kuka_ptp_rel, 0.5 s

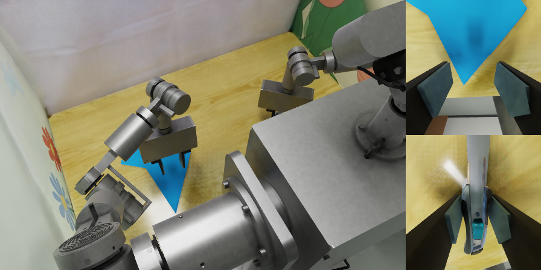R joints 148 -83 4 74 60 -81 -72, 383 -206 26, -2 1 -100, -64 -77 1, 33. L joints -125 -94 154 -83 -40 107 -65, 347 182 81, -19 2 -98, -7 -100 -1, 52. Camera -123 306 992, 49 -23 -84, -43 -90 0

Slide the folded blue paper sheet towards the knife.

R: PTP_REL {A1 -1.64, A2 -0.42, A3 0.98, A4 -1.31, A5 -1.56, A6 0.48, A7 -0.96}
R: GRIP(0.0)
L: PTP_REL {A1 1.49, A2 -0.61, A3 -2.40, A4 0.68, A5 2.91, A6 2.24, A7 10.62}
L: GRIP(54.3)
